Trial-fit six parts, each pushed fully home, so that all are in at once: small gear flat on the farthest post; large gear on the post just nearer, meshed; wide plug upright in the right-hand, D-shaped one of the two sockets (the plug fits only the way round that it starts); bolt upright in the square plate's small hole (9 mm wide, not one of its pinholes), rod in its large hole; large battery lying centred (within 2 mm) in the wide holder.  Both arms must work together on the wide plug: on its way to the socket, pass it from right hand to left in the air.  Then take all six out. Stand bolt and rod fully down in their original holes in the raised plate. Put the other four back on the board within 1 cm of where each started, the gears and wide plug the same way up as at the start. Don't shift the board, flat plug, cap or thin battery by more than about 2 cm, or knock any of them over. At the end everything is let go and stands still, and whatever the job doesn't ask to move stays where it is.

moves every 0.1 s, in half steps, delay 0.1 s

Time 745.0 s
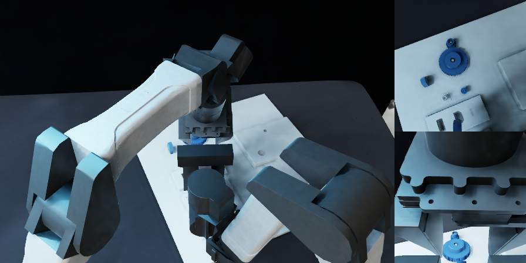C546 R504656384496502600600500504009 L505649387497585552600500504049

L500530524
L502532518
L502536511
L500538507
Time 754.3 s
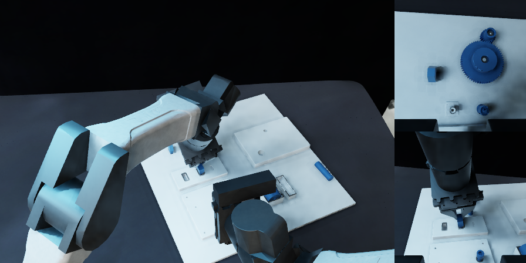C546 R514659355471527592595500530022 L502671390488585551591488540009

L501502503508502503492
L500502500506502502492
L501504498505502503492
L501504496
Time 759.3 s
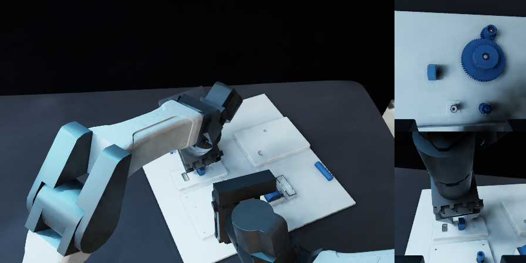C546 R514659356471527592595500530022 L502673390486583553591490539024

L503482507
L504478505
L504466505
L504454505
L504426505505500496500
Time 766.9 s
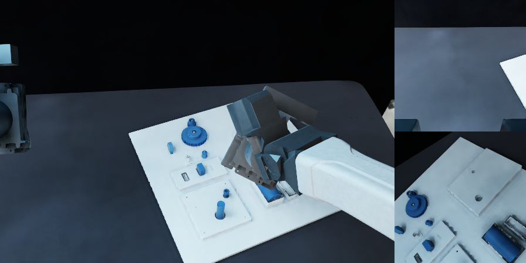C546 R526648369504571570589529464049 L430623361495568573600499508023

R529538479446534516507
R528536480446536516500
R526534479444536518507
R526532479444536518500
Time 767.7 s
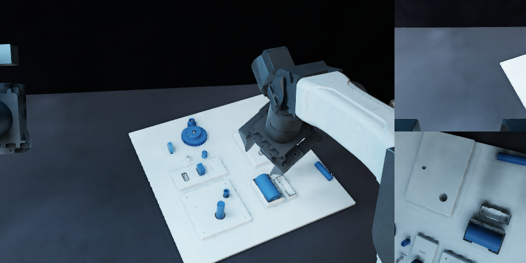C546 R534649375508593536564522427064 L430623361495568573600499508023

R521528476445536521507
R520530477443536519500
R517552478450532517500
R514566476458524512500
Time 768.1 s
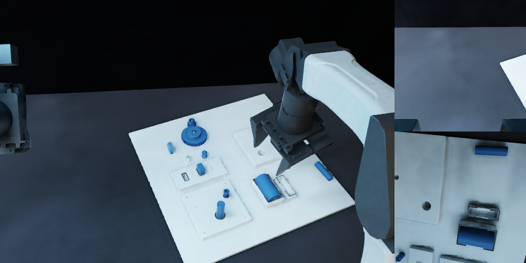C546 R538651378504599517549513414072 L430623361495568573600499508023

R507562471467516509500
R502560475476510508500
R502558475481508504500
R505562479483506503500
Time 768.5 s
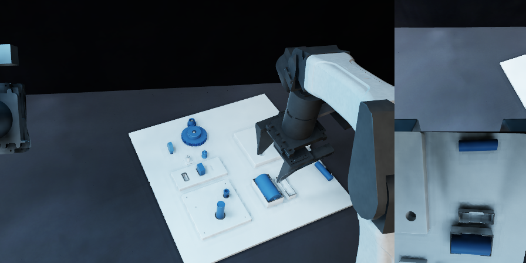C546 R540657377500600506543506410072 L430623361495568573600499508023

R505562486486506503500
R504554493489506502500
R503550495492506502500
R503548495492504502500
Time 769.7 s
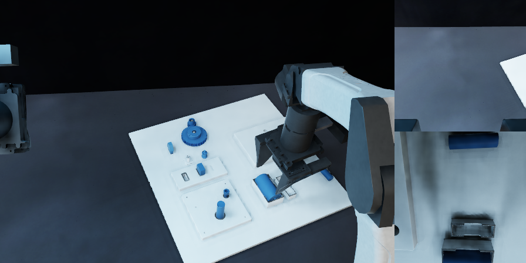C546 R540666377500600504542503409072 L430623361495568573600499508023

R503526488492504502500
R503516492494504501500
R500506500
hold
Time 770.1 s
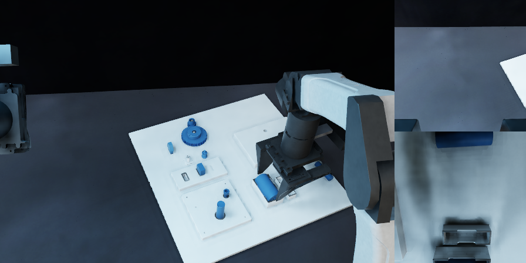C546 R541669375500600500541500409072 L430623361495568573600499508023

hold
hold
hold
R501500498498500499460
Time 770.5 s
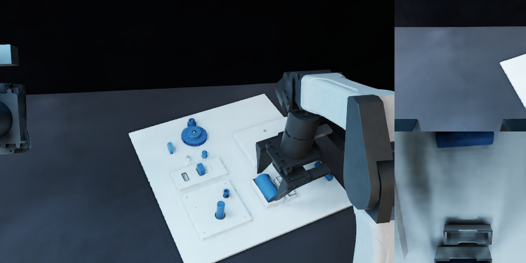C546 R541669375499600500540500408072 L430623361495568573600499508023

R501500498498500499460
R501500498498500499460
R500500500500498500460
R500500500500498500460
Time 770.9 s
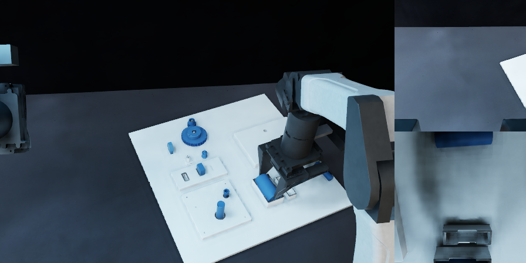C546 R541669375500600500540500408055 L430623361495568573600499508023

R500500500500498500460
R500494500
R501488498
R501478498
R501468498
R501456498
R499446497
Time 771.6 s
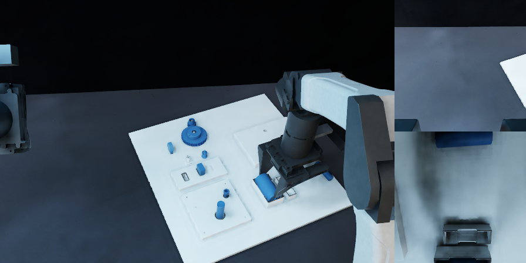C546 R541669375500600500540500408055 L430623361495568573600499508023

R504426498
R508408498
R538420509
R563442514501496498490
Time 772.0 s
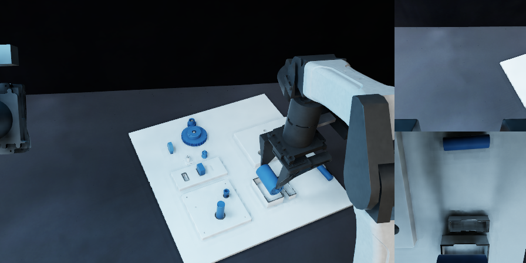C546 R541661377499600500540500408055 L430623361495568573600499508023

R579464508497494498490
R582490507494490498490
R572508508494488498490
R562516506494486498490
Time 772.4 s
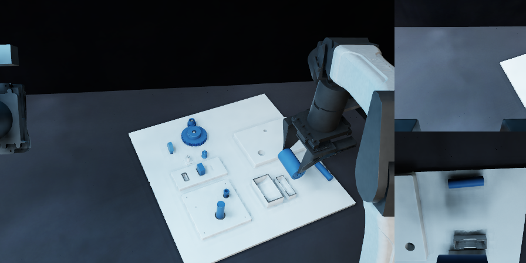C546 R553657382499600502537502407055 L430623361495568573600499508023

R538506501497486498490
R519508501501488498490
R508512503503488499490
R505518503503490499490
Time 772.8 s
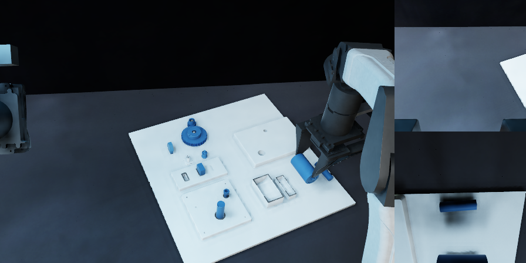C546 R560661382499600499539499408055 L430623361495568573600499508023

R506526502501492498490
R504524501501494498490
R506522502501494498490
R505520503503494499490
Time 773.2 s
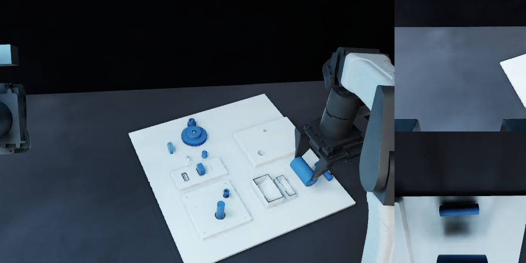C546 R560664382499600499540499409055 L430623361495568573600499508023

R505520503503494499490
R504522501
R504518501
R504512501
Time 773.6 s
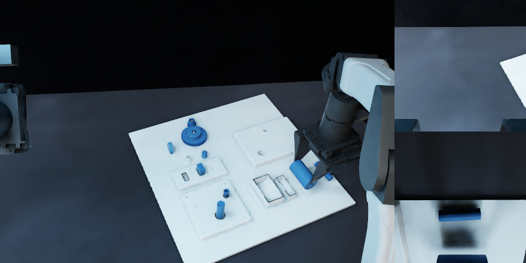C546 R560667383499600499541499409055 L430623361495568573600499508023

R503506502
R503504502
R503504499
hold
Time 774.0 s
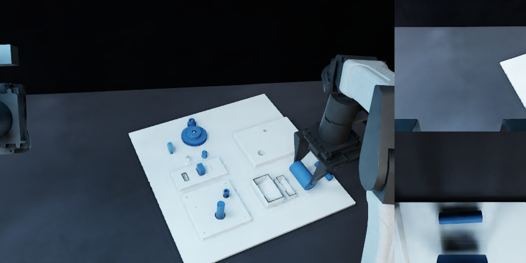C546 R560668383499600500541500409055 L430623361495568573600499508023

hold
hold
hold
hold
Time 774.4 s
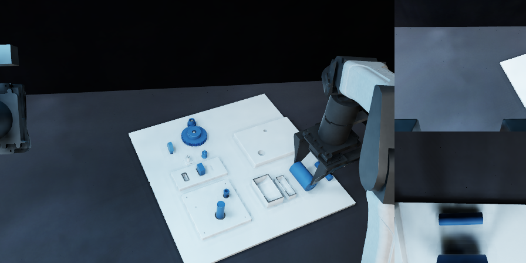C546 R560668383499600500543500410055 L430623361495568573600499508023

hold
R500502500
R500504500
R500506500
R500508500
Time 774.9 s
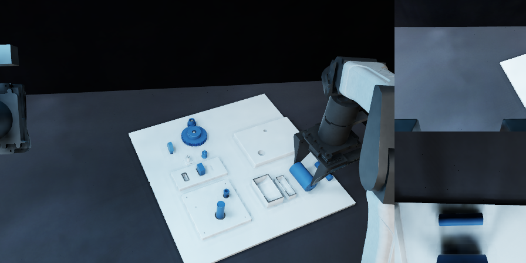C546 R560668383499600500543500410055 L430623361495568573600499508023

R499508502
R501508503
R501506503
R499504502
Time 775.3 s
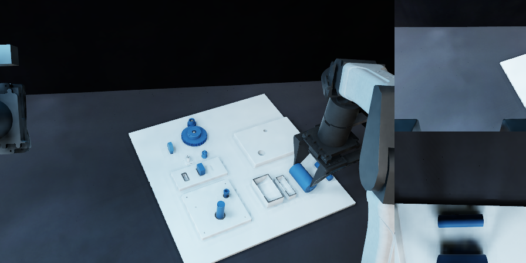C546 R560669383500600500543500410055 L430623361495568573600499508023

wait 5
R500498500
R500496500
R500494500500500500515
R500494500500500500515
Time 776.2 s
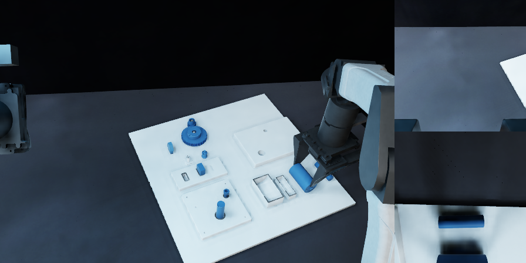C546 R560669383500600500543500410055 L430623361495568573600499508023

R500492500500500500515
R500492500
R500490500
R500488500
R500478500
R500470500
R500442500
R501414498
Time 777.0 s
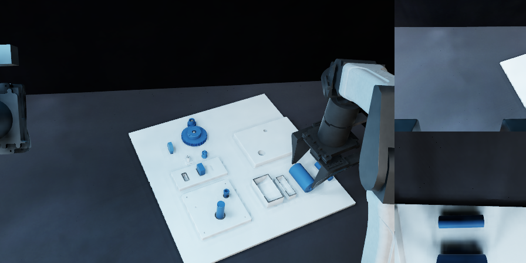C546 R561669383500600500543500410069 L430623361495568573600499508023

R491400492503492499500
R482398480504482498500
R469420464508468496500
R459430460513458495500
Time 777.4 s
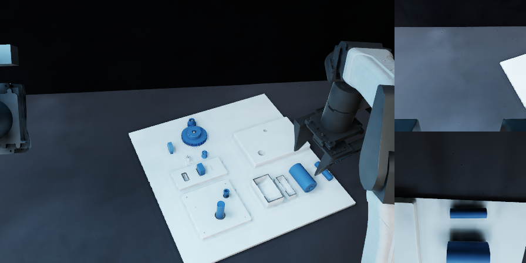C546 R560661385500600502546502411069 L430623361495568573600499508023

R448440462521450495494
R449454465523448494494
R454464479527448492495
R457468488532448492500
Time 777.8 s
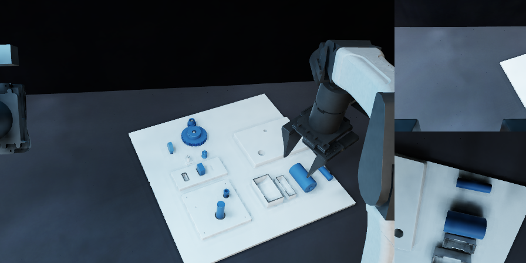C546 R553657378500600505564504423062 L430623361495568573600499508023

R458466494534448492500
R459464496534448492500
R459462496534448492500
R459464496536448493500
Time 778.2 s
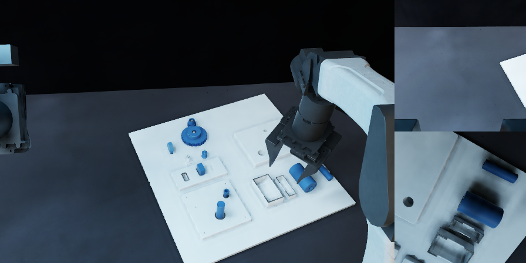C546 R546657374499599514581509442061 L430623361495568573600499508023

R458466494534448492494
R458464494534448492494
R457464495536448493494
R457464495535448495500
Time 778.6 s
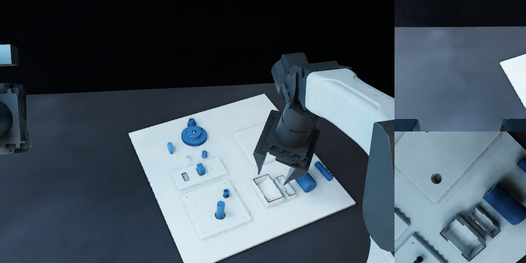C546 R539657370496597523593512465053 L430623361495568573600499508023

R458466494533448494500
R457466495533448494500
R454466493535448495500
R455466491534448496500
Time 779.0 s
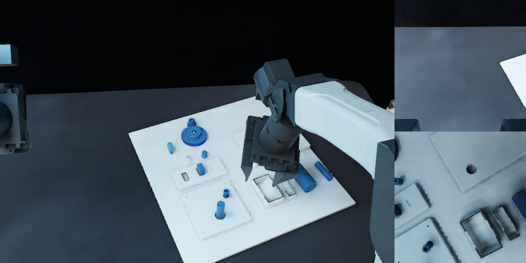C546 R533657367491595531599513491051 L430623361495568573600499508023

R455464491534448496495
R452464492534450496495
R451466491533448498494
R449466490533448498500
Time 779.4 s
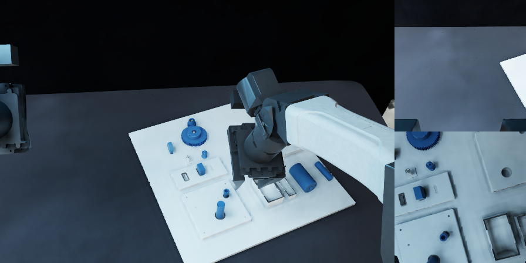C546 R526656364484591538598510517045 L430623361495568573600499508023

R451468491533448498500
R449470490532448500500
R452490489529454500500
R455506491525460502500
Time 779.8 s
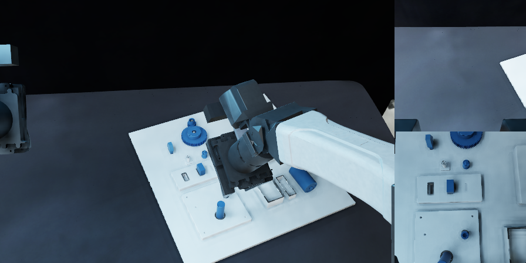C546 R520657361477588542591504541043 L430623361495568573600499508023

R465506495519472503500
R470504501518482505500
R474500509517488507500
R478506507514492507500
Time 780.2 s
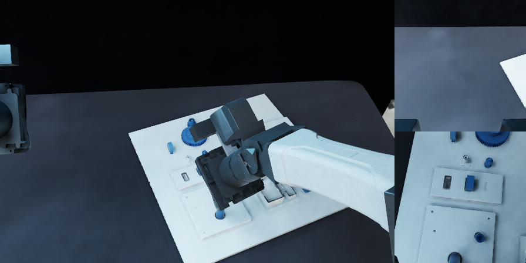C546 R517663359473586543585501552043 L430623361495568573600499508023

R482506505511494505500
R482502505508494506500
R482500505507494504500
R483504503507494504500
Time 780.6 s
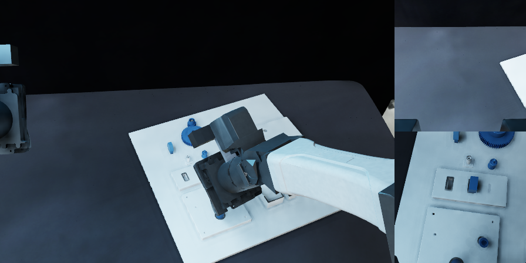C546 R516665360472585545585500553043 L430623361495568573600499508023

R485510497505496503500
R486512495503496502500
R485508497
R486500500503496502500
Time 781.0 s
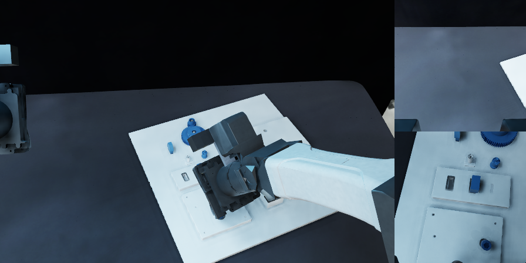C546 R515668360471584545585500553043 L430623361495568573600499508023

R488494499503496502500
R489492498
R489492498
R489492498
R491492499
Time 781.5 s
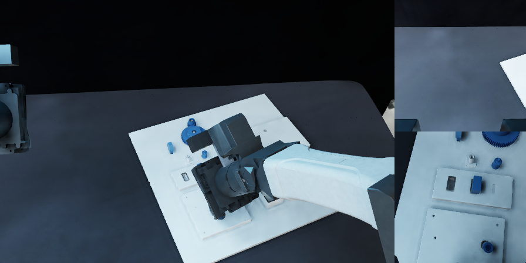C546 R515668360471584546584500554043 L430623361495568573600499508023

R494492498
R497494501
R497492501
R497494501
R499494502
R499494502
R499494502
R499494502
R499494502
R499494502
R499494502
R499494502
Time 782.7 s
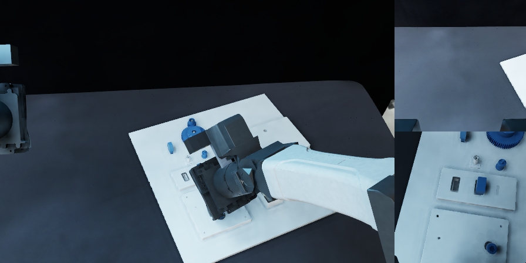C546 R514668359470584545584500555043 L430623361495568573600499508023

hold
hold
hold
hold
R500500500500500500460
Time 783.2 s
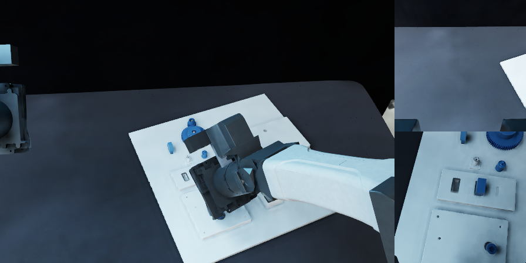C546 R514668359469583546584501555043 L430623361495568573600499508023

R500500500500500500460
R500500500500500500470
R500500500500500500487
R500500500500500500487
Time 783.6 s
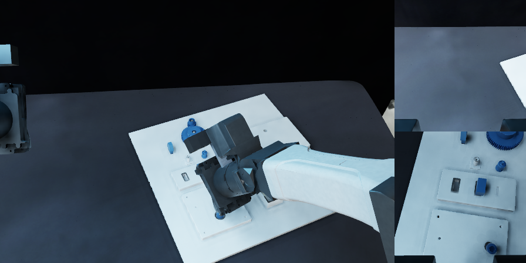C546 R514668359469583546584501555013 L430623361495568573600499508023

R500500500500500500487
R502494501
R503488502
R503476502
R504464501
R504442501
R503424499
R519420518495508497490
